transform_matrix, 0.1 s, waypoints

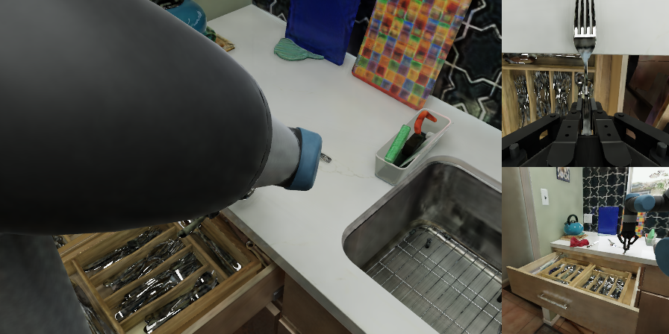R 400 -141 76, -1 4 -100, -94 -34 0, 7. Camera -130 -3 716, 66 -27 -70, -38 -92 0
matrix: 0.345 -0.939 -0.011 0.400 -0.938 -0.345 0.038 -0.141 -0.039 -0.003 -0.999 0.076; gripper: 0.007

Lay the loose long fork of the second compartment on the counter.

matrix: 0.356 -0.934 -0.022 0.392 -0.933 -0.357 0.052 -0.241 -0.056 0.002 -0.998 0.067; gripper: 0.000
